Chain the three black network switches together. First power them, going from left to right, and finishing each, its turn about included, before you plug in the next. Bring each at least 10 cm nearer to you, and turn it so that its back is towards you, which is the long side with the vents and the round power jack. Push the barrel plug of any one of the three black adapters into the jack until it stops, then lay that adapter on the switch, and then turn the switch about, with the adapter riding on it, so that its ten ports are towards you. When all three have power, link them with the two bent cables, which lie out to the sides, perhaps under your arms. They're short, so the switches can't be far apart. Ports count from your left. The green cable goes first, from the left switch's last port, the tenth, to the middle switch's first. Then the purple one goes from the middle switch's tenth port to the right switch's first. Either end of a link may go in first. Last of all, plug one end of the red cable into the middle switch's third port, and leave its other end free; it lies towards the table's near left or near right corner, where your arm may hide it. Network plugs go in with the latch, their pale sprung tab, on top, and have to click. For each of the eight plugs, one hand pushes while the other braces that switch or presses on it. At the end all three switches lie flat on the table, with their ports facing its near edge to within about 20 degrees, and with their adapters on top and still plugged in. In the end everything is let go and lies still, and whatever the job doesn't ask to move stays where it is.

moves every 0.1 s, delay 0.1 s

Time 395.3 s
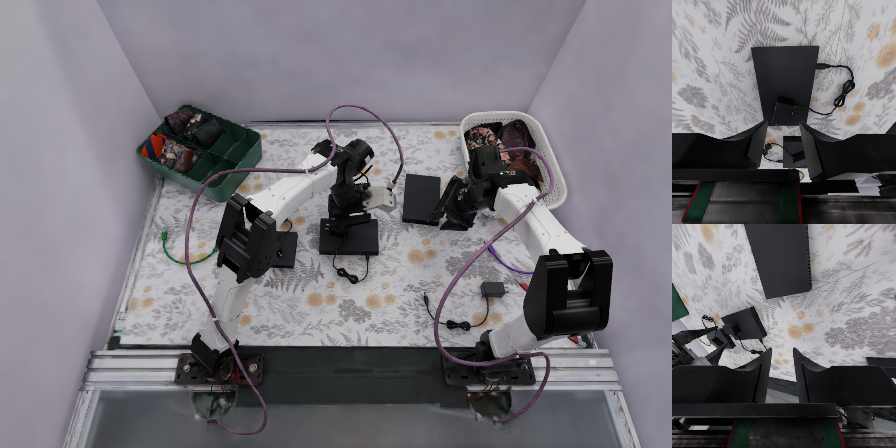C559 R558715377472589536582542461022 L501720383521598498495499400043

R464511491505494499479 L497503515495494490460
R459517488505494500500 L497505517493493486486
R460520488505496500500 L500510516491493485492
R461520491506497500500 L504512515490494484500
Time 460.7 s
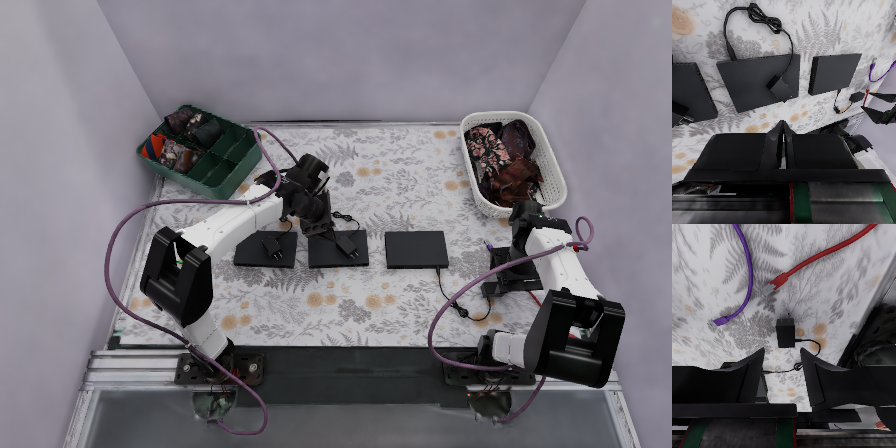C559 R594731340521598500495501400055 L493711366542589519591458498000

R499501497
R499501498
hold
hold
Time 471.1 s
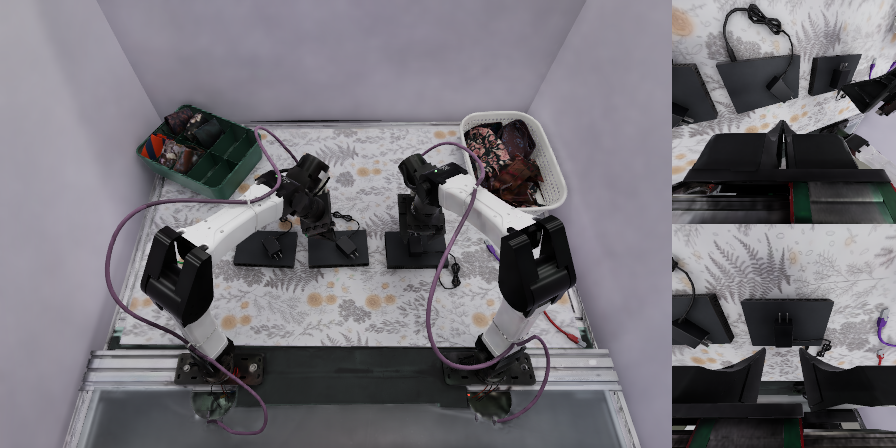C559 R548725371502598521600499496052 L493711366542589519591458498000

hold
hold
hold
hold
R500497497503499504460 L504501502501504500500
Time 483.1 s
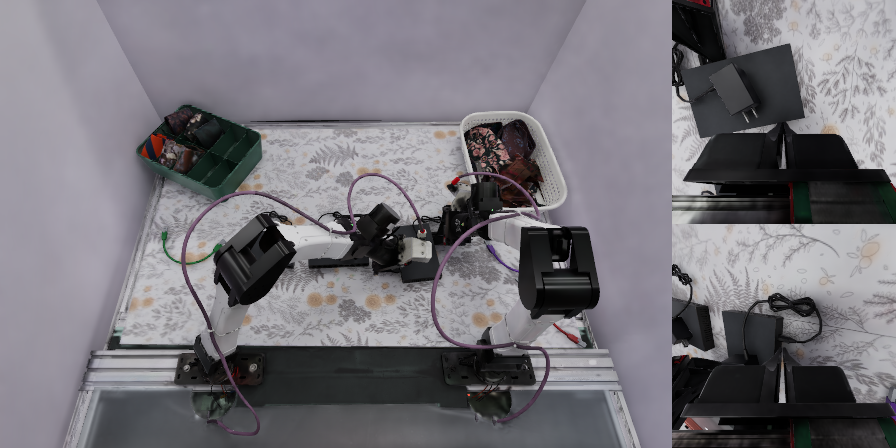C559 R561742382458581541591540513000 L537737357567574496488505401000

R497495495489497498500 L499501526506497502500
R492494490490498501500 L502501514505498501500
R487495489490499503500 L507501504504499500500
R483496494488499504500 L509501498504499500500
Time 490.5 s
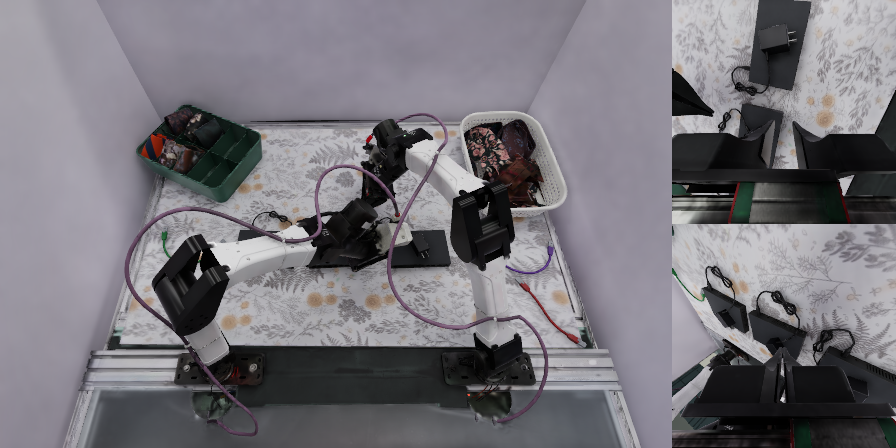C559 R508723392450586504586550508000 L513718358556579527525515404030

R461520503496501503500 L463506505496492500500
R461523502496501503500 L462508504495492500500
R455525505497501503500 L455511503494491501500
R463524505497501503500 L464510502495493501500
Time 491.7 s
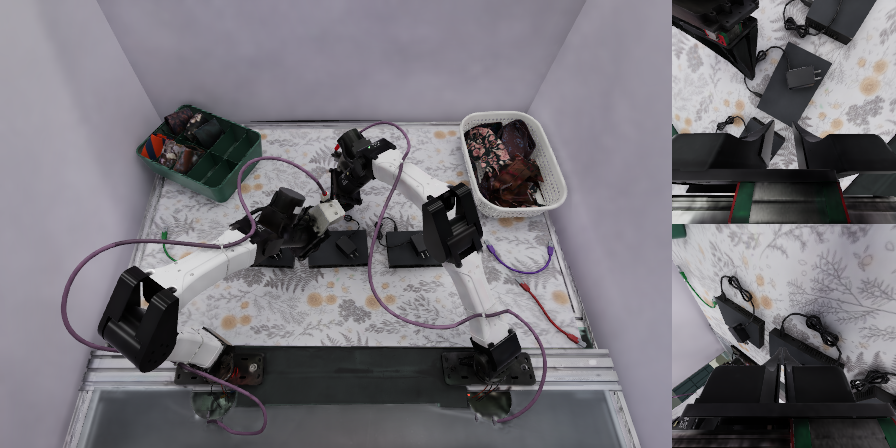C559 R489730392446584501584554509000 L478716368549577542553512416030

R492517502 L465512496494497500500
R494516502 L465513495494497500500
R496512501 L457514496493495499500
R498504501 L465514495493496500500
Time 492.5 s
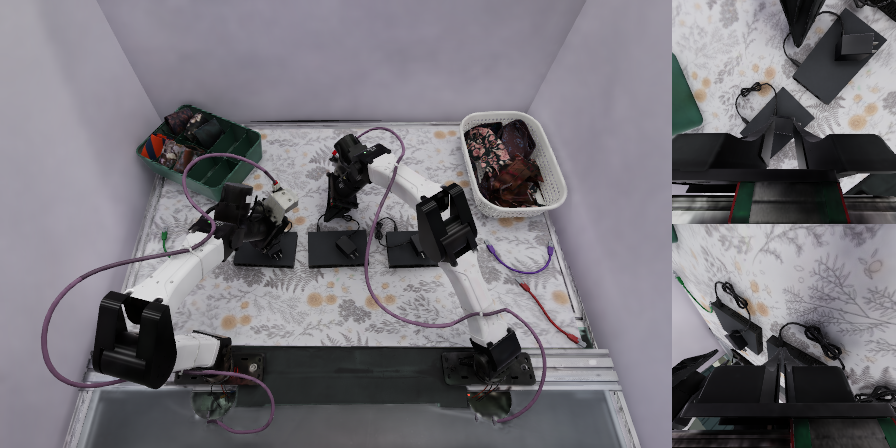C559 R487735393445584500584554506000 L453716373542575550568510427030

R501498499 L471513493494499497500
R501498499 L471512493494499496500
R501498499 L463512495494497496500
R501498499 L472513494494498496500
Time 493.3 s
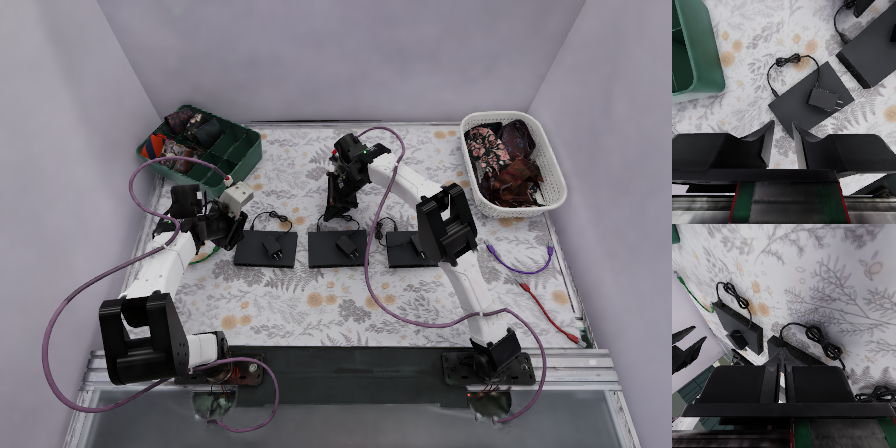C559 R487735393445584500584554506000 L429717375536575556579507439030

L478512502496499494500
L481514502497500494500
L479517502497499493500
L479517503497498493500
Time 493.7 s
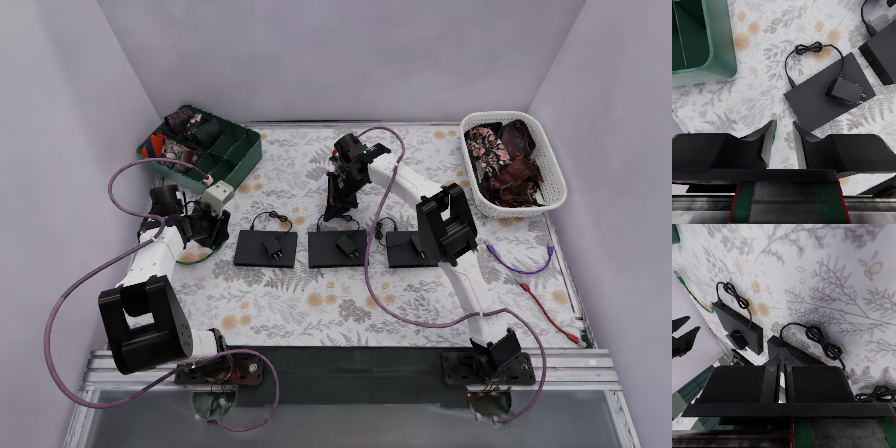C559 R487735393445584500584554506000 L420720376535575557583504444030

L485513504499500494500
L493508504500502495500
L499509504500503496500
L502511503499503496500
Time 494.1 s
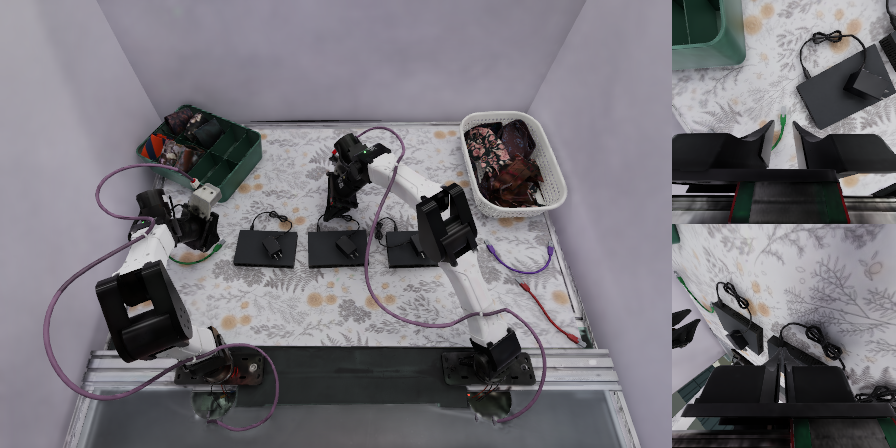C559 R487735393445584500584554506000 L415722377534574558585503447030

L504514502499503496500
L504517500498503495500
R500498500 L505518498498503495500
R500497500 L506522496497503495500
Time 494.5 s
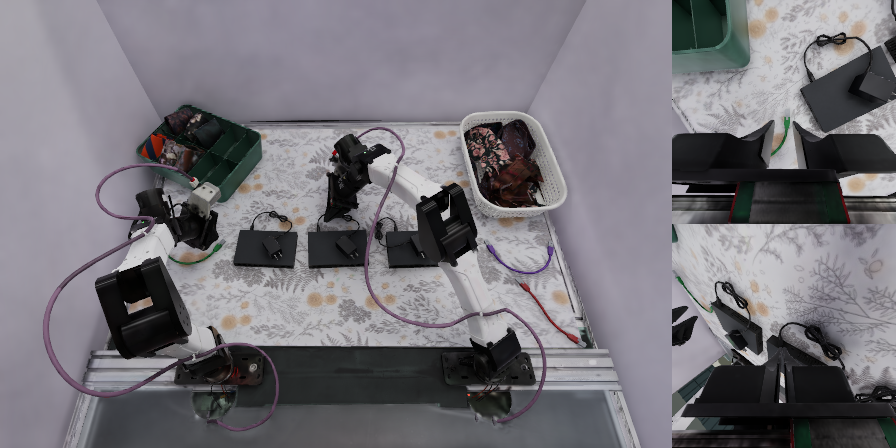C559 R487736393446584500584554506000 L414723379534573559584505447030

R500497500 L506523494496503495500
R500497501 L506520494496503495500
R500498500 L506517494496503495500
R500497500 L506514493496503495500
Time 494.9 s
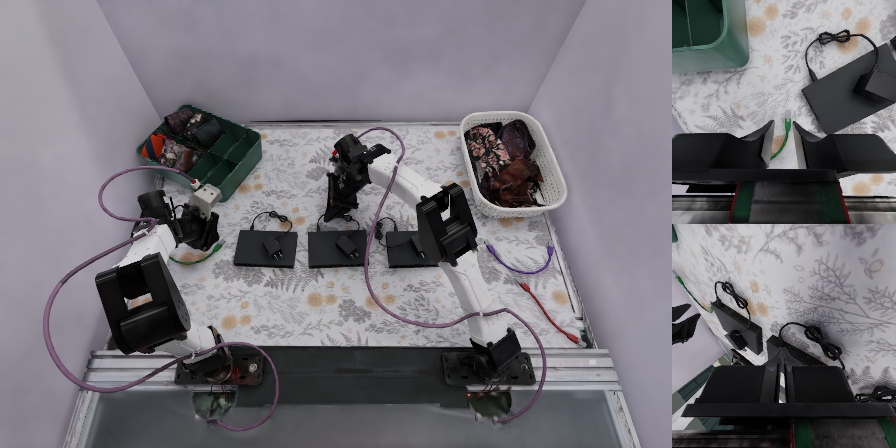C559 R487736393446584500584554506000 L414725379534573559584505446030

R500498501 L507514492496502495500
R500498500 L507515492496502494500
L507515492496502494500
L506513493496502495500
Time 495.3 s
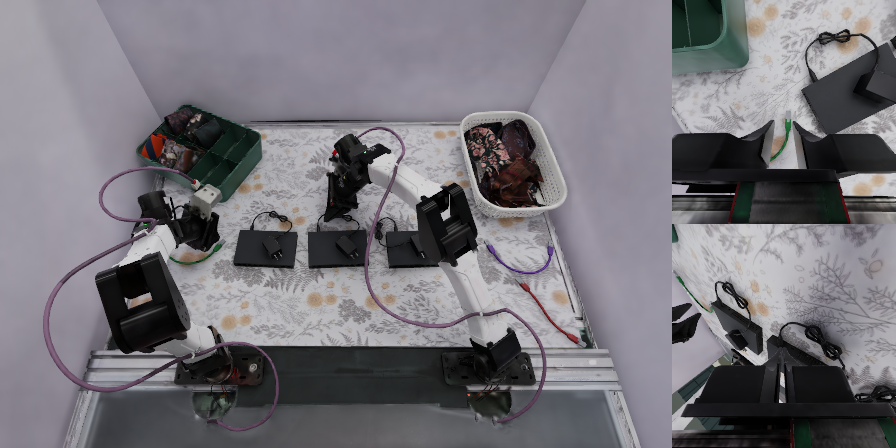C559 R487735393446584500584554506000 L415727379535573558584503446030

L504508495497502497500
L503502497
L502500498
L501500498
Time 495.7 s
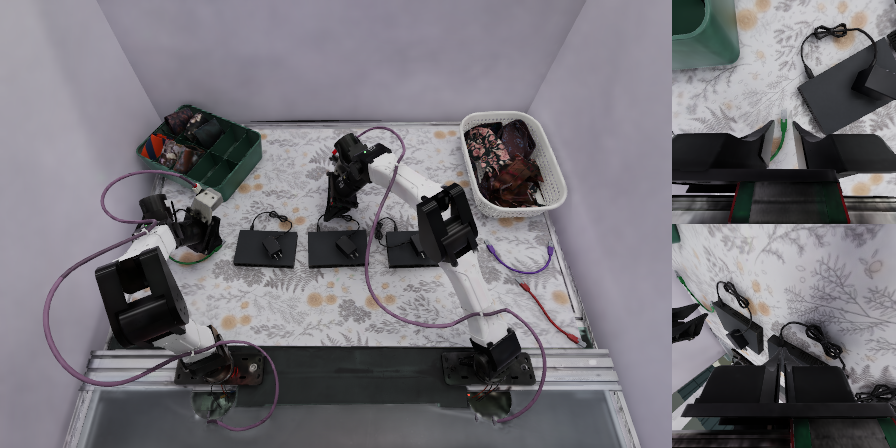C559 R487735393445584500584554506000 L415729378538573557583500444030

L501500498
hold
hold
hold
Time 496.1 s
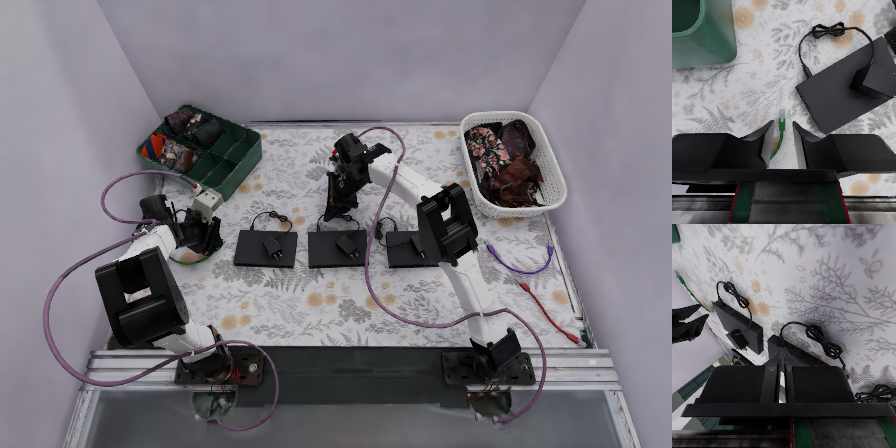C559 R487735393445584500584554506000 L416729377539573556583499444030

hold
L499499501
L499499501
L499499501
L499499501
L499499501
L499499501
L499499501
L499499501
L499499501
R500506500 L498506501501501501500
R500511499 L496512500
R500514499 L496517500501502501500
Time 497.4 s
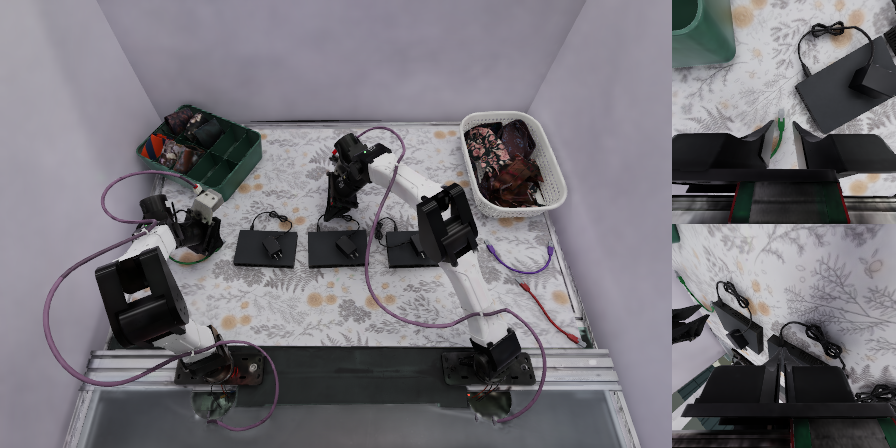C559 R488735392446584500584554506000 L416729377539573556583499444030

R499515499 L497521498
R497512502 L499520498
R496510502503499502500 L500516499
R495508503503499502500 L500512500
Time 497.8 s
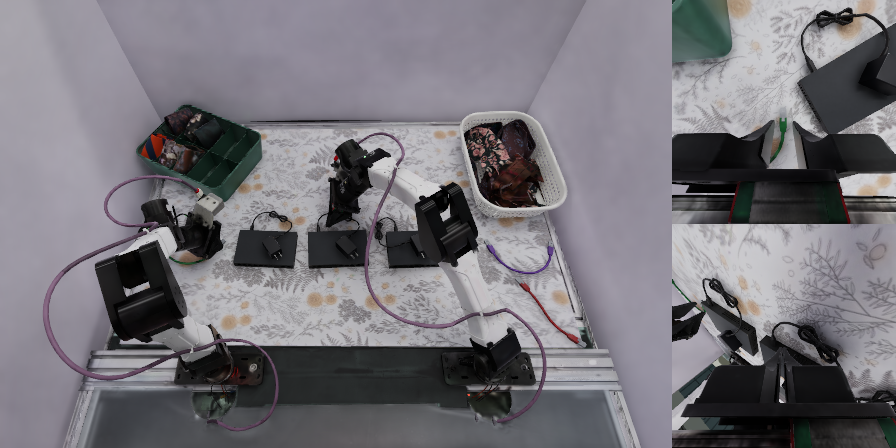C559 R489740391447585498585553505000 L415734377538574555582499443030

R495507502503499502500 L500510500
R495506500503499502500 L500508499
R495507498503500502500 L500506499
R495504499503500502500 L501506498
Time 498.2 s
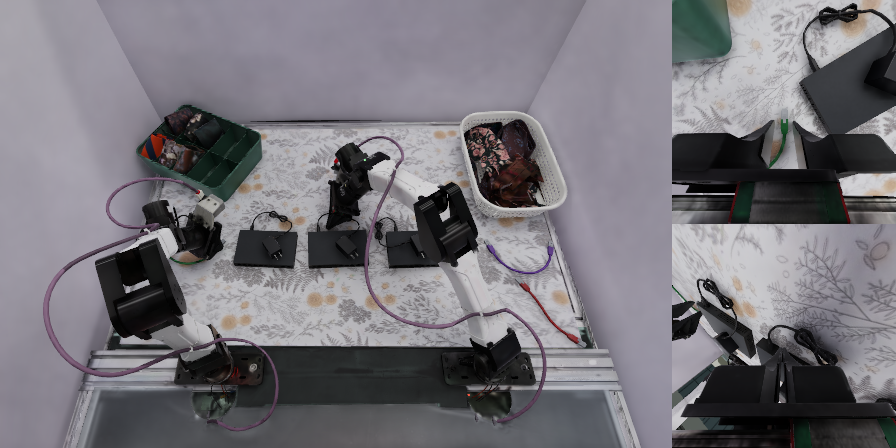C559 R489743389447585498585553505000 L414735378538574556582501443030

R494499503504500502500 L501506498
R493495506504500503500 L502506498
R494495506504500502500 L502505497
R495495506503500502500 L502503498
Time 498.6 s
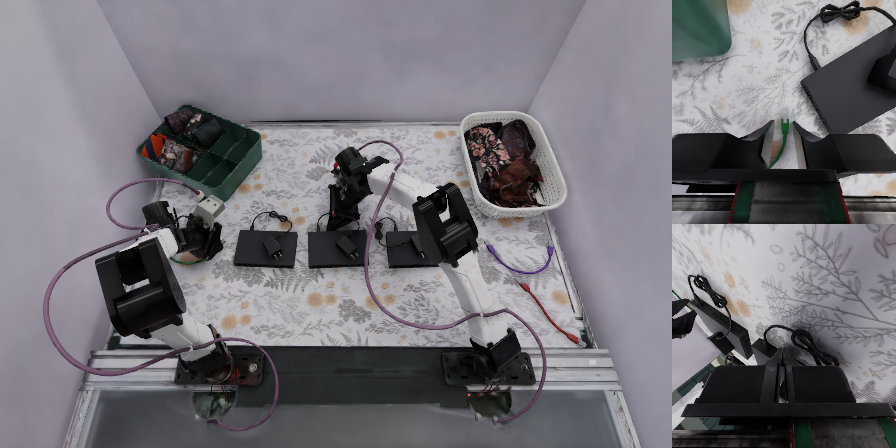C559 R489744389447585498585553505000 L414736377538574555582500443030

R495495505503500502500
R495496505503500502500
R496496505503500502500
R497496503
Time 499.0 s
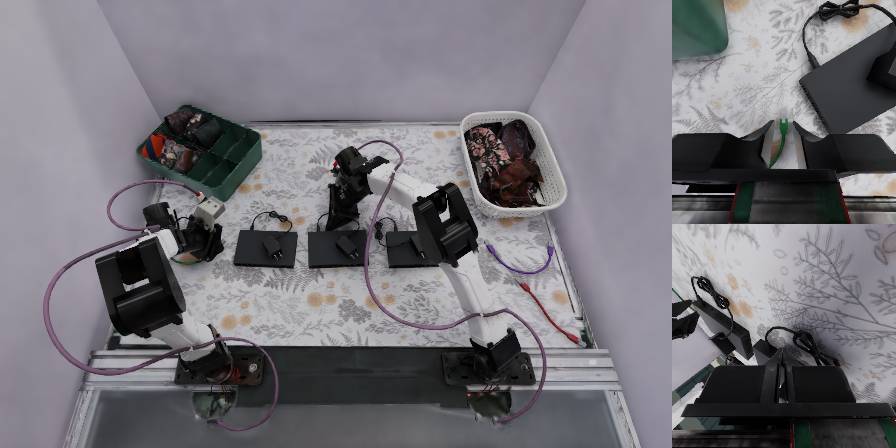C559 R488743390446584499584554506000 L415736377539573556582500443030

R498497502
hold
hold
R501502499
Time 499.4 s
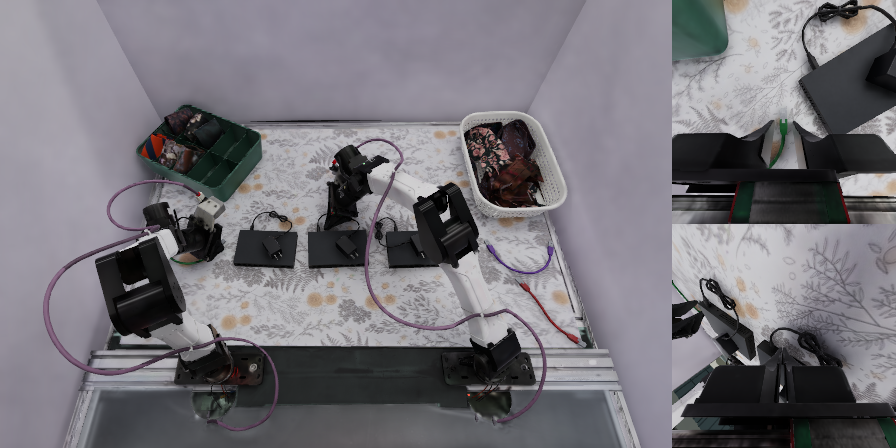C559 R487742390445584500583555507000 L415736377539573556582500443030

R501502499
R501502499
R501502499
R501502499
R501502499
hold
R501502499
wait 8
L500500500500500500470
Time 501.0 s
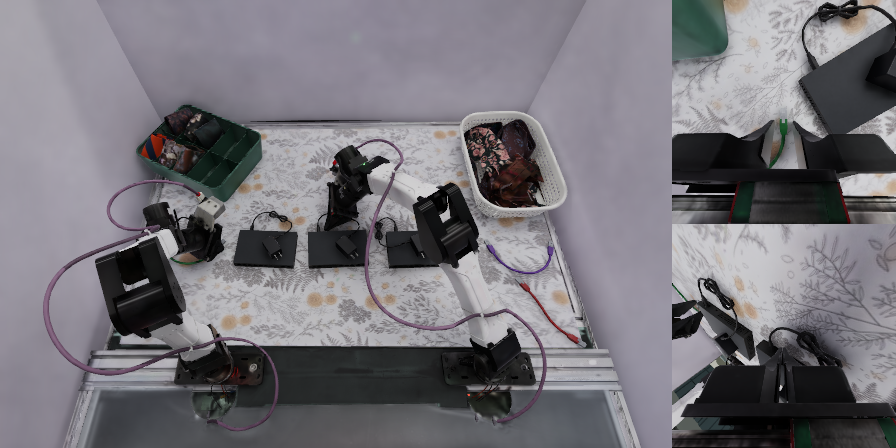C559 R487743390445584500583555507000 L415736377539573556582500443030

L500500500500500500470
L500500500500500500481
L500500500500500500490
L500500500500500500490
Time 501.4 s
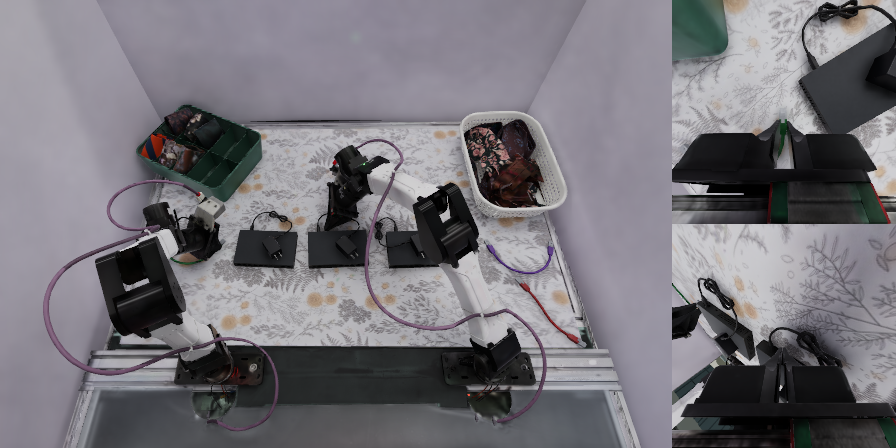C559 R487743390445584500583555507000 L415736377539573556582500443012

L500500500500500500490
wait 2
R500501499 L501488499
R500502497 L501475499
R500502497 L510466491500498500490
R499500498 L517459485501495501490
R498497500 L522459482501493502490
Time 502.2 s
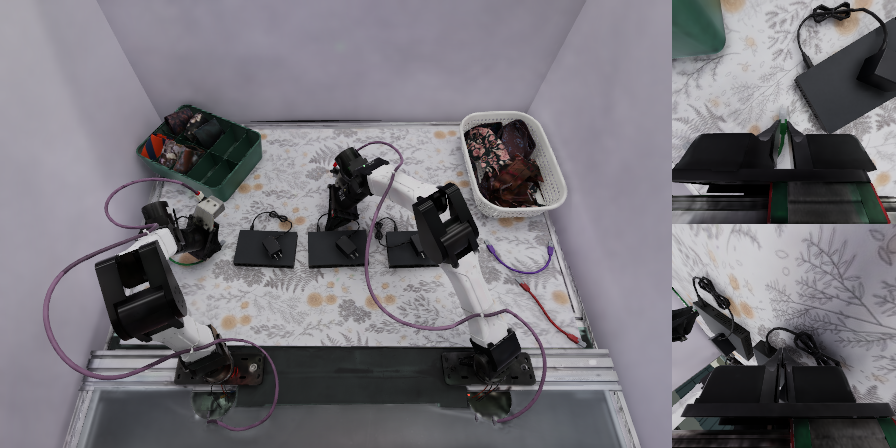C559 R488744389445584500584555506000 L416730375539573556583499444012

R498497500 L529473474499491501490
R499497500 L532489467495489500490
R499497500 L532499463493487499490
R500498501 L531498464494485500490
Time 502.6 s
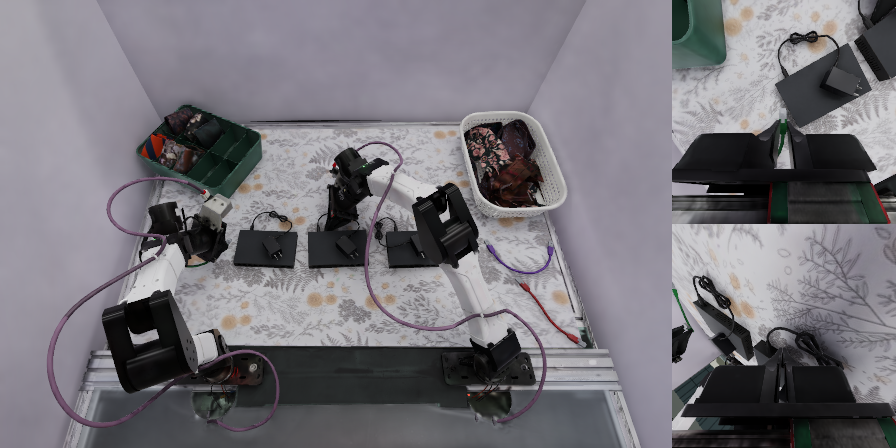C559 R487744389445584500583555507000 L427723367536573558585500447011

R500498501 L528495467496484501490
L527496468497483501490
L526497468497482501490
L525499468497481500490
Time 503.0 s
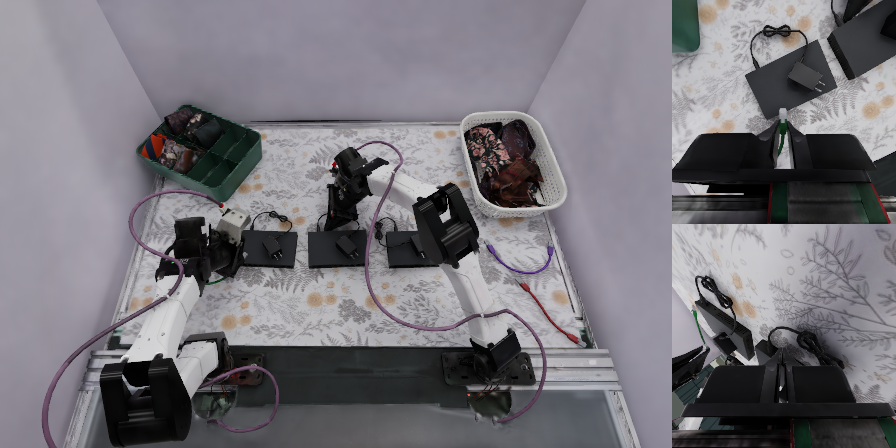C559 R487743389445584500583555507000 L439721356532574560588500453011

L523499469497480500490
L524503475498478501490
L526506482499476501490
L526508489500475501490
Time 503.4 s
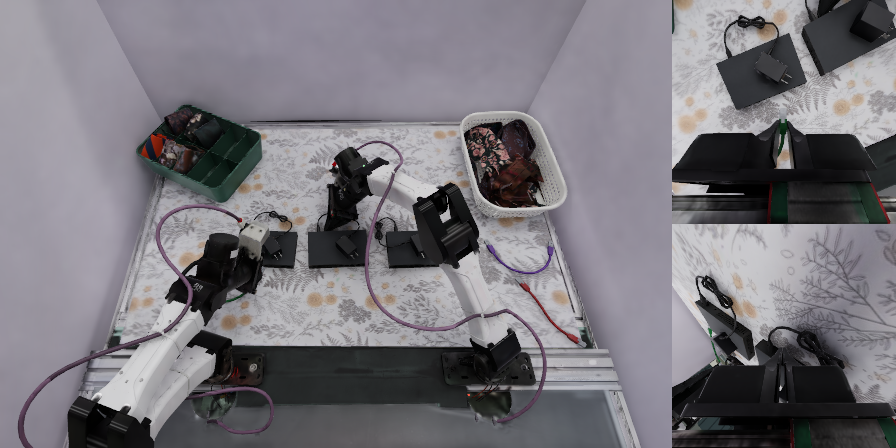C559 R487743389445584500583555507000 L452720346530575559590498457012

L525511499502473501490
L525511509504473501490
L530507517508474499490
L536502524511475496490
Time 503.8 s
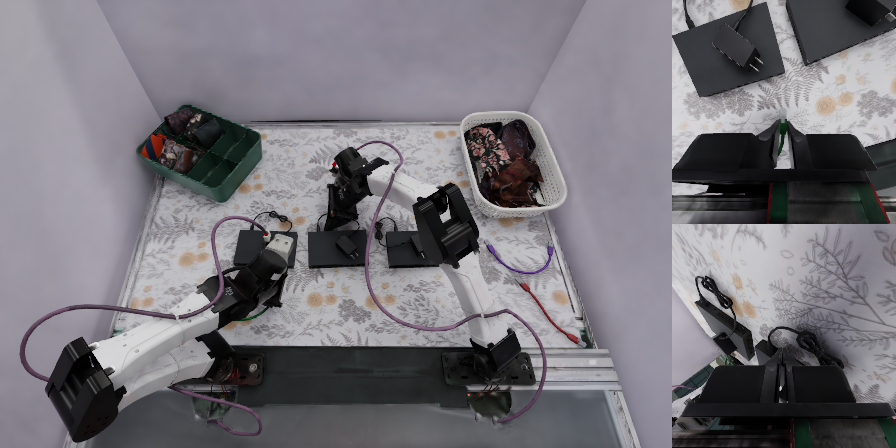C559 R487743389445584500583555507000 L461730340515582555595503470012

L542494529515477493490
L543489531516480491490
L537487529516483491490
L530488528514486492490
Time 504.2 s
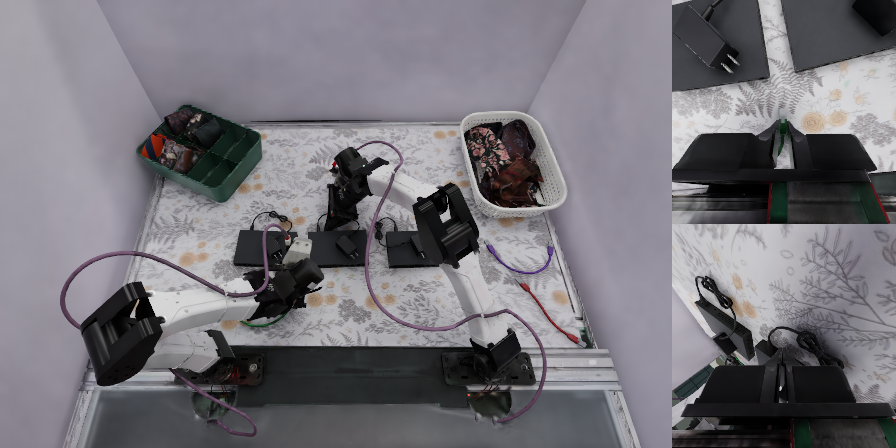C559 R487743389445584500583555507000 L471735343506581559598505483012

L524488526513488493490
L521489525511490495490
L520489523511492495490
L517488520510493496490
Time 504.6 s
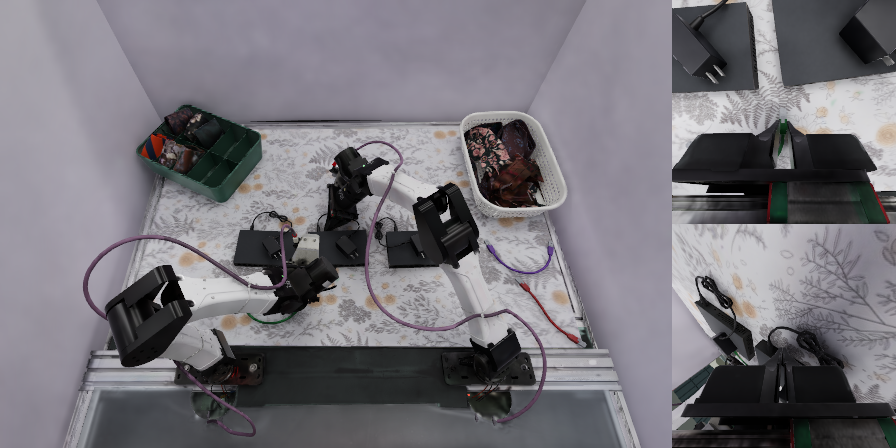C559 R487743389445584500583555507000 L476736347504578562600503491012

L512489519509494497490
L509490518508496497490
L507490519508497498490
L506491519507497498490
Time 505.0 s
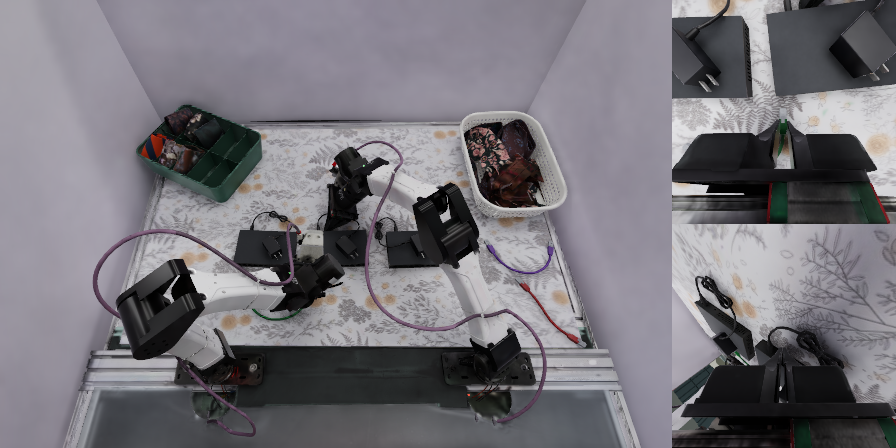C559 R487743389445584500583555507000 L478736349504577564600501493012

L504491518506497499490
L503491516506497499490
L502491513506498500490
L502491510505498500490
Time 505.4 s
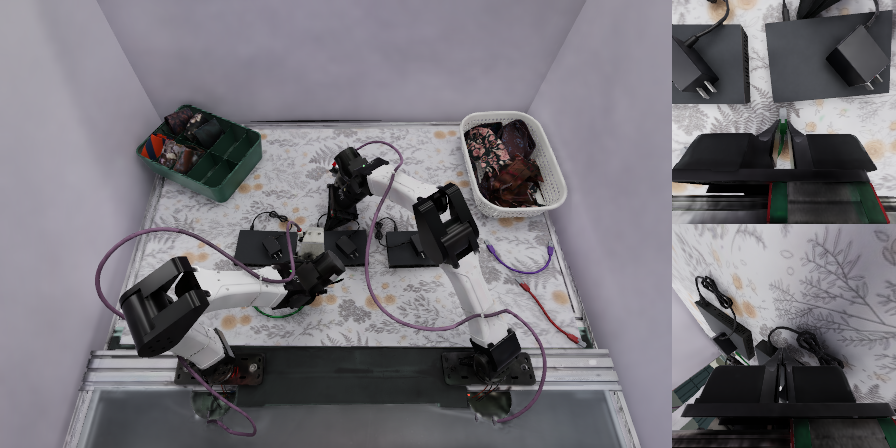C559 R487743389445584500583555507000 L479736351504576565600500494012

L502491510505498500490
L502491510505498500490
L502491510505498500490
L501492509505498500490
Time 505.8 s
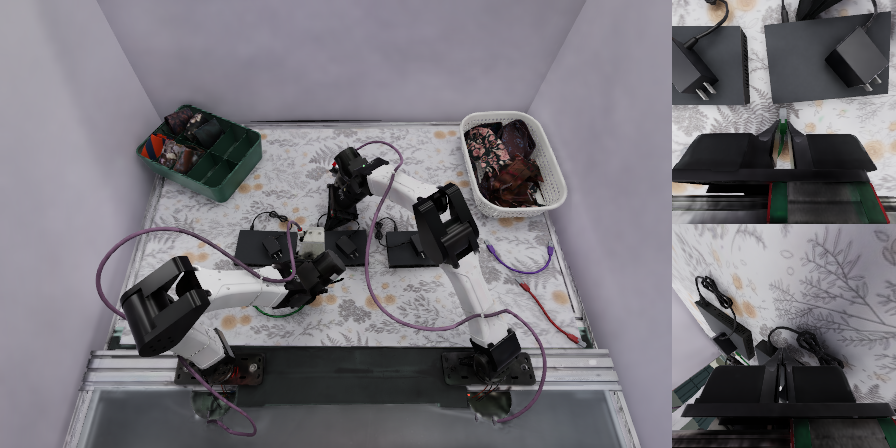C559 R487743389445584500583555507000 L479736352504576565600500494012

L500493507504498500490
L499496504503499500490
L499498502
hold
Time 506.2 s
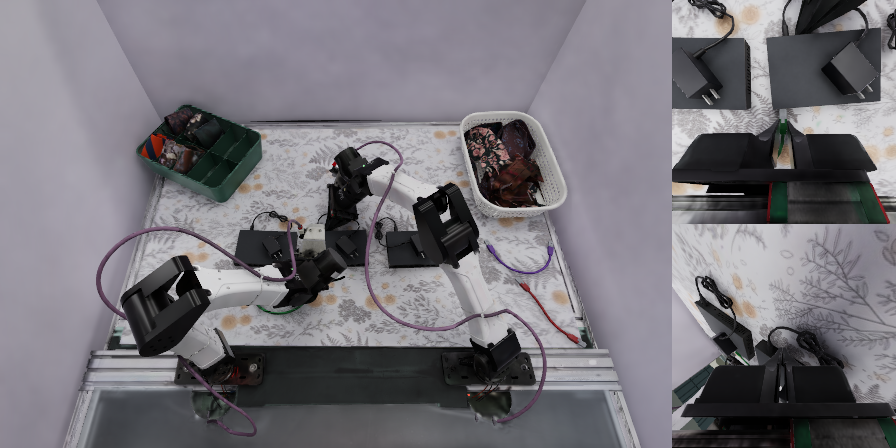C559 R487743389445584500583555507000 L479734354503573568600500495012

hold
hold
hold
R495500497 L500497506502499499490
R489500495 L501494514505497498490
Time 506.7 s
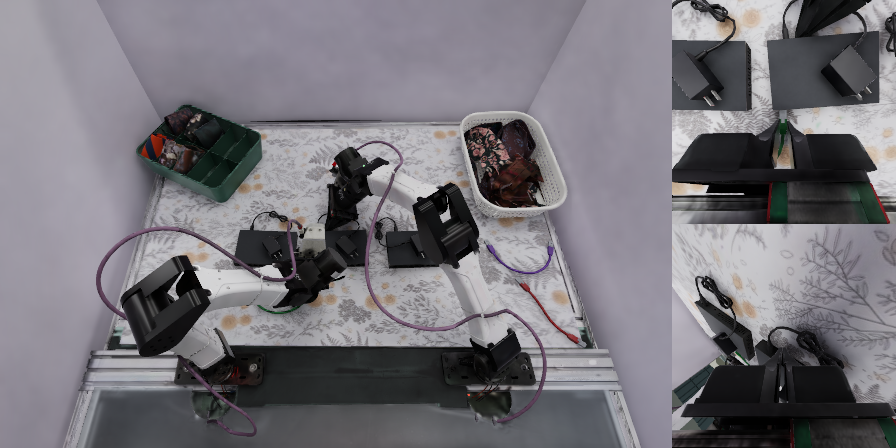C559 R487743389445584500583555507000 L479734354503573568600500495012

R490501491498500499500 L502491519507496497490
R491502487496499499500 L504489523509496496490
R495503482493498499500 L507486526511495495490
R496503476491497498500 L508482529513495494490
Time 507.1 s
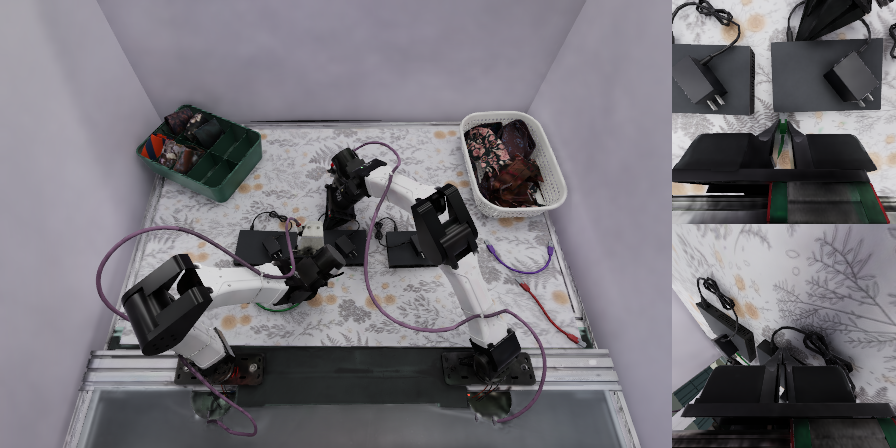C559 R486743389446584502584554506000 L478734357502572569600501497012

R496504473490496498500 L508481528513495493490
R496504471489495498500 L509480528513494493490
R496504471489495498500 L509481524512495493490
R496503471489495499500 L510481523512495493490
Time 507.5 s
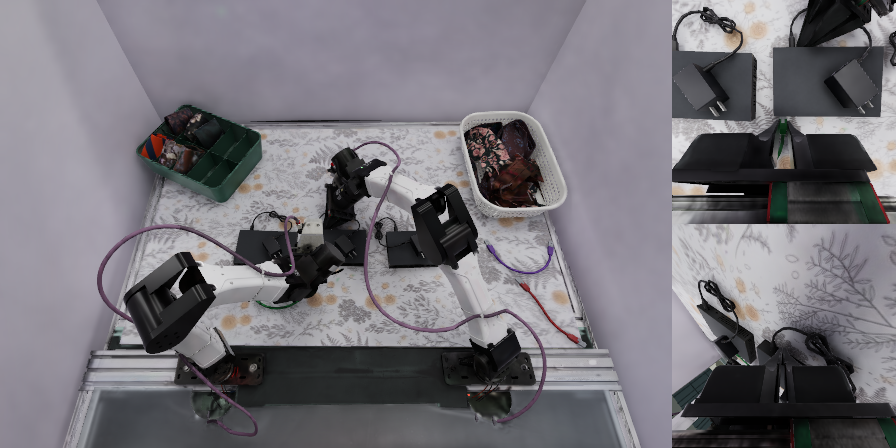C559 R486743390446584503584554507000 L478734358501571570600501497012

R496503471489495499500 L510481523512495493490
R496503471489495499500 L510481523512495493490
R496503471489495499500 L510481523512495492490
R496503471489495499500 L510481523512495492490
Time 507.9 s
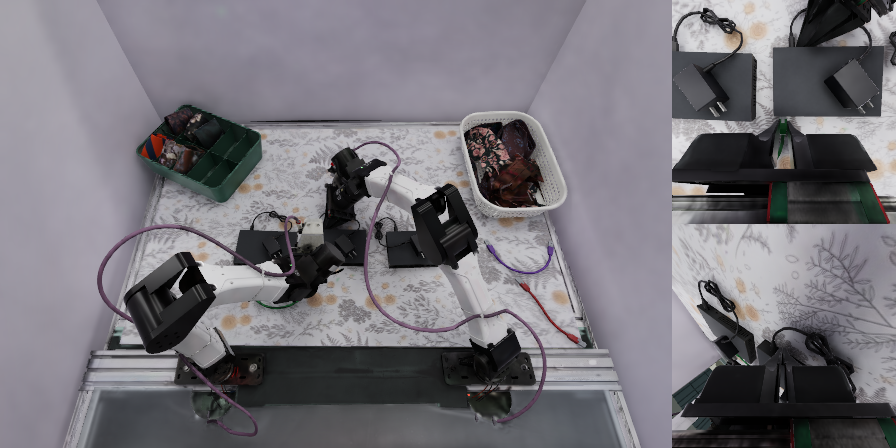C559 R486743390446584503584554507000 L478734358501571570600502497012

R496502480493496500500 L509485516509496494490
R496500488496497500500 L508488511506498495490
R496499494498498500500 L507491507504499496490
R496499494 L507492506503499496490
R496499494 L506494502501500497490
R496499494 L506496499500501497490
R496499494 L505497497499501498490
R496499493 L505499494497502499490
R496499493 L505499493497502499490
R496500497 L505499493497502499490
R498503500 L505499494497502498490
R499505502 L505499494497502498490
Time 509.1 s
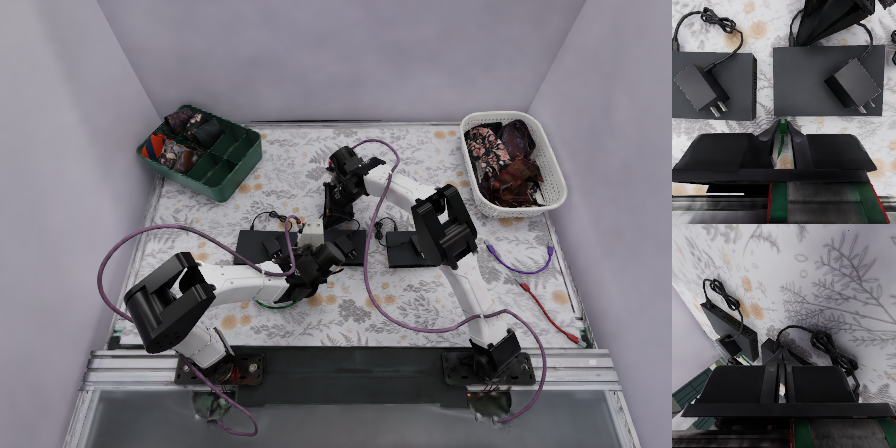C559 R484740390445584502584554508000 L478734358501571570600502497012

R501511502 L505499495497502498490
R503516501 L505499494497502498490
R504519500497500499500 L504499495498502498490
R504518500 L503499496
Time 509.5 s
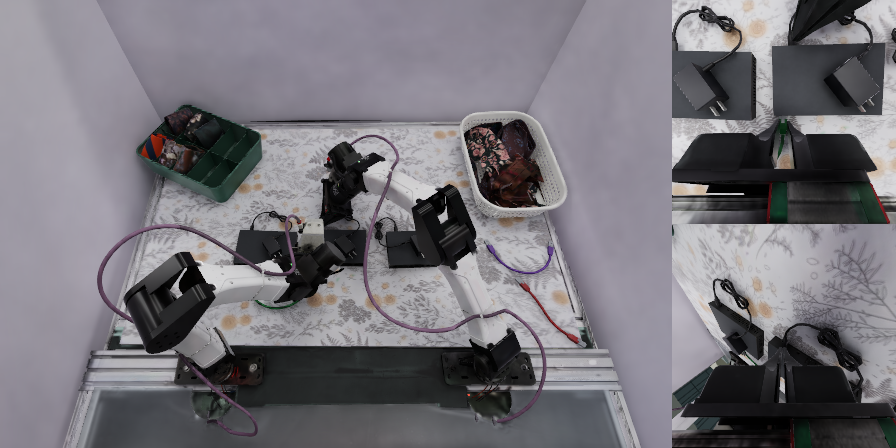C559 R484739390445584502583555508000 L478734358501572569600502496012

R503517501 L503499497
R503517501 L502499498
R503516501
R503514501
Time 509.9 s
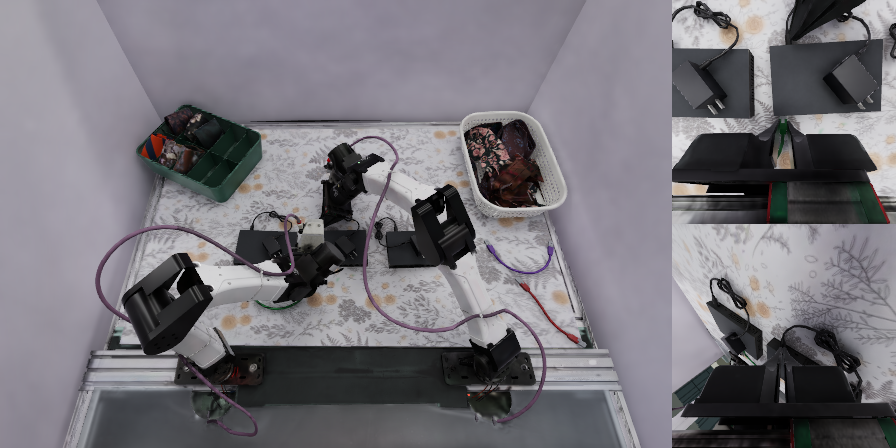C559 R484740389445584500583555507000 L478734357503574568600501495012

R502509501
R502508501
R502508500
R502508501
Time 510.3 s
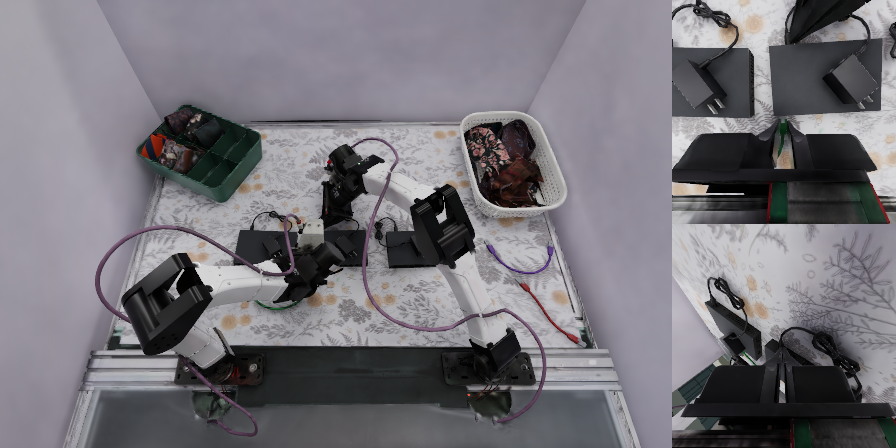C559 R483741389443582499582556507000 L478734357503574568600501495012

R503508502
R503507502501501497500
R503507502501501497500
R501503501500500499500 L500500501500500500520
R500499500500500500500 L499500500500500500520
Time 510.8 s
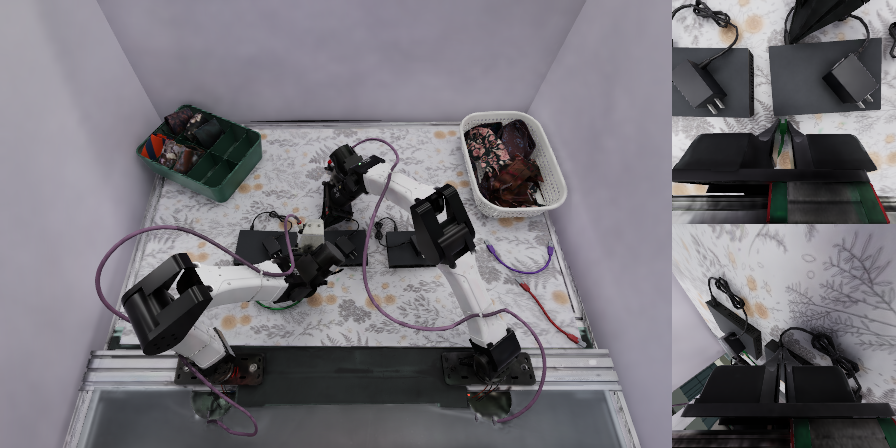C559 R483741389443582499582557506000 L478734357503573568600501495012

R505493505 L499500500500500500518
R511487509 L498501500
R513480511 L492497487497493501500
R513473511 L486491474495487501500
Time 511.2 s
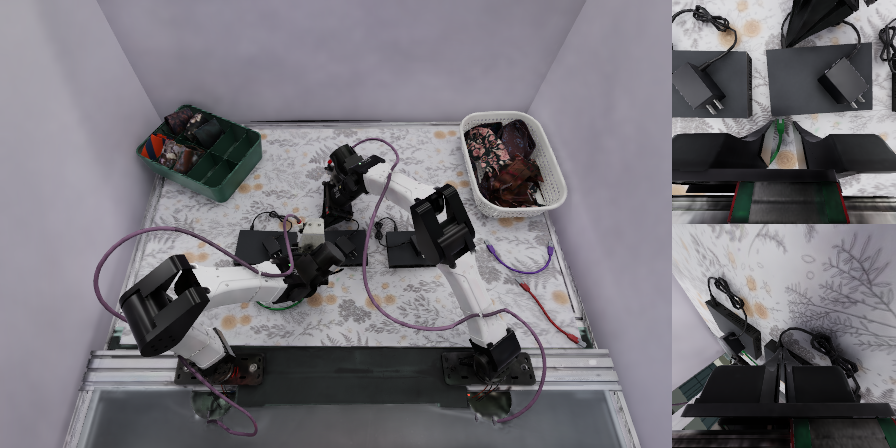C559 R485742390444583499583556507000 L480733357504573569600498495030

R511467509 L484488469494485501500
R497457506502501503500 L476483467495480502500
R485454501502501505500 L466484466494476504500
R482455499502501505500 L464490469494478506500
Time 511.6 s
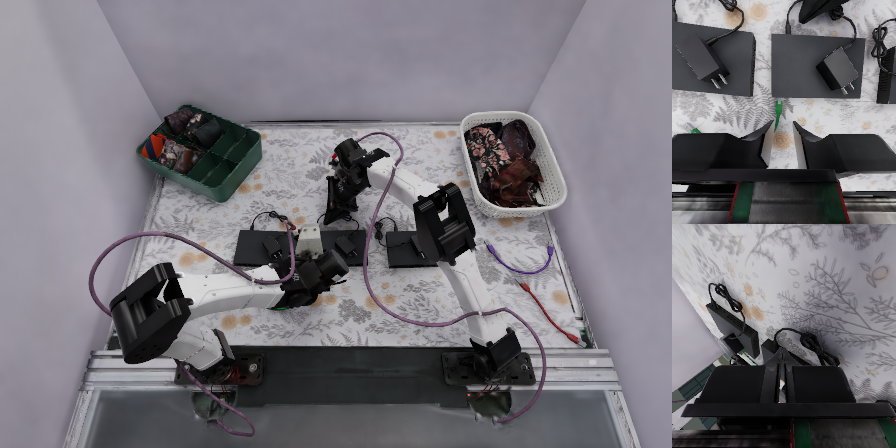C559 R486738393444583500583556507000 L479727347500575566599493508030

R471459498503502507500 L457491471495477507500
R460465495503503508500 L452491474496477507500
R456470494503504508500 L451491477497478508500
R449475497506505510500 L448489479498477508500
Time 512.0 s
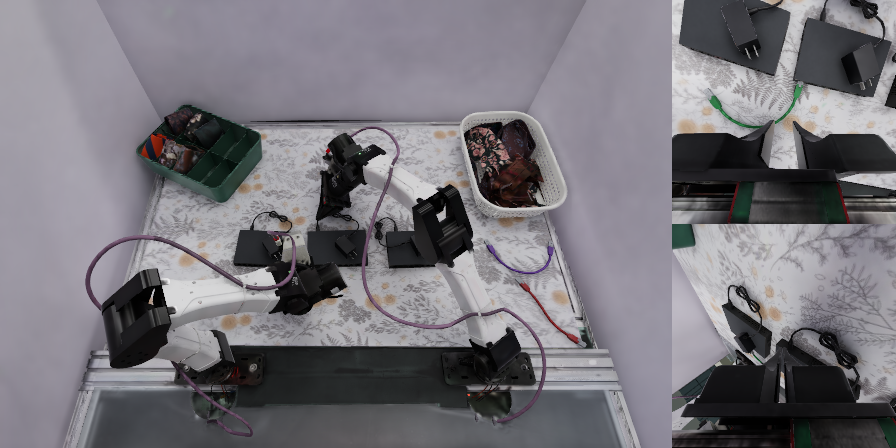C559 R478734392441581502581558508000 L471724339489578561596493527030

R447479502507506512500 L446489481499477508500
R451482506507506512500 L446490482499479509500
R461491507506506511500 L441491485500477509500
R470499507504505509500 L436494487501476510500
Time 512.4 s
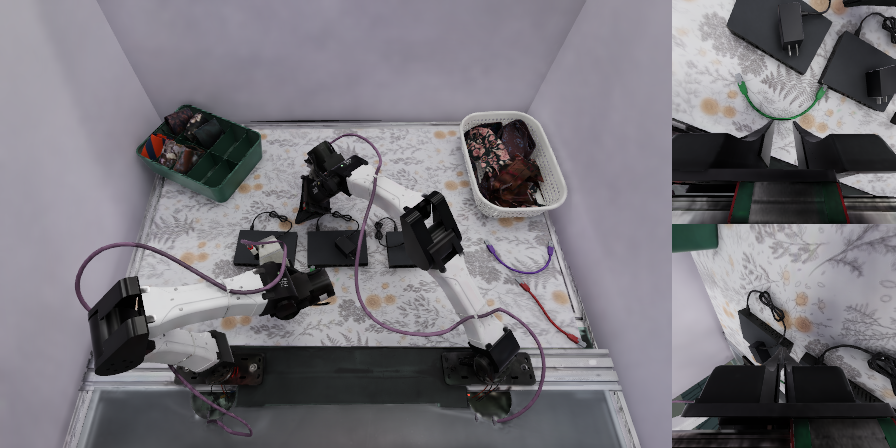C559 R465736391437577507577563509000 L462721334479579558589491545030

R479494507504504508500 L443498491500480511500
R486488506503503507500 L445506500500480513500
R490483504502502505500 L453510507499483513500
R492480503502502505500 L457513512499484513500
